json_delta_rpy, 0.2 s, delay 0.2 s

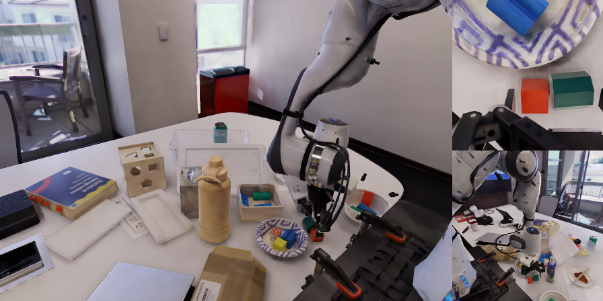R 348 -134 30, 0 0 -100, 79 -61 0, 88. Camera 35 516 639, 65 -60 -47, -67 -75 2

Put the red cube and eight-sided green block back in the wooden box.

{"arm": {"position": {"x": 0.3, "y": -0.1, "z": -0.9}, "rotation": {"roll": -0.1, "pitch": 0.0, "yaw": 0.1}}}
